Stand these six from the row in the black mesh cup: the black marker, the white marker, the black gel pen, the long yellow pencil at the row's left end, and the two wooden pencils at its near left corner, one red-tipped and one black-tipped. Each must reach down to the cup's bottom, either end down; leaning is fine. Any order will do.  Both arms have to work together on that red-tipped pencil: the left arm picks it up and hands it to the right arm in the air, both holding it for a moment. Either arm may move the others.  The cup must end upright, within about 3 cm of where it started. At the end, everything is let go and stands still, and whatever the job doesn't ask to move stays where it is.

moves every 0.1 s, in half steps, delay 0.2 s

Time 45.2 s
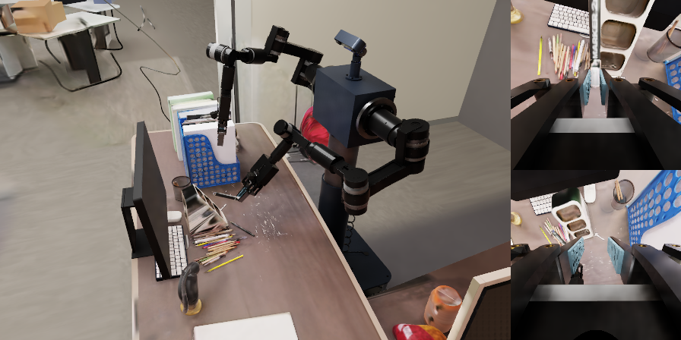C535 R462701589485599492490506599036 L481742573431571488474491596013

L507458550492518508500
L501494508
hold
hold
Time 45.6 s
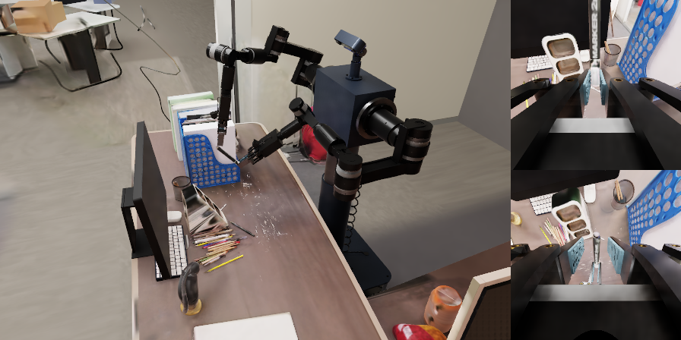C535 R462701589485599492490506599036 L482728589422563498496499600013

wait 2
R500510500500500500506
R497522499500500500506
R498526496
R497526497500500500496
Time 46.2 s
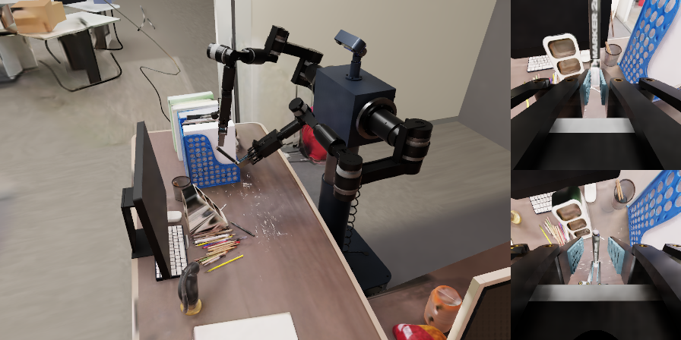C535 R463703588485599492489506599039 L481728589422563498496499600013

R497526497500500500495
R497526497500500500495
R497526497500500500494
R499524498500500500494
